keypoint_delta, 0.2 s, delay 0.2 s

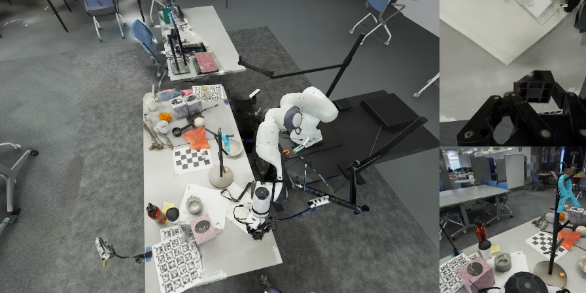R 217 1245 219, 4 92 -39, 100 -2 5, 50. Camera 1298, 0 83 55, 100 0 0

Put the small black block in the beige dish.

R500488573523499508443500492
